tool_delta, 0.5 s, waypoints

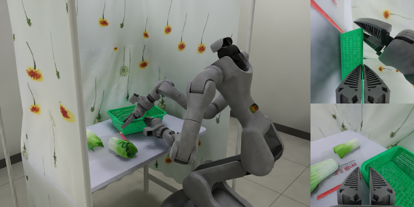R -196 772 1732, -69 72 6, 2 -7 100, 36. L -63 760 1791, -49 1 87, -1 -100 0, 5. Camera 857, 0 34 94, 100 0 0

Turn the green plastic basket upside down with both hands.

R500501500500500500493 L500500500500500500495
